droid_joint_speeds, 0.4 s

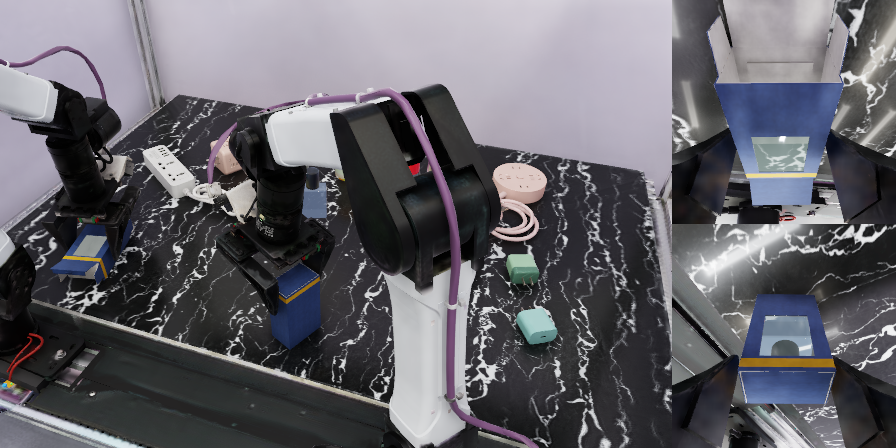R joints 54 99 74 -55 -3 -15, 183 -46 89, 6 17 -98, 94 -34 0, 75. L joints 7 82 42 -46 -1 -10, 191 327 29, 6 2 -100, 29 -96 0, 75. Camera -305 -324 651, 72 31 -63, 40 -92 0

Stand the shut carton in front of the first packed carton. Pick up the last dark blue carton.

[0.01, 0.00, -0.01, 0.00, 0.00, 0.00, 0.33, -0.02, 0.01, 0.00, 0.00, -0.01, -0.01, 0.32]
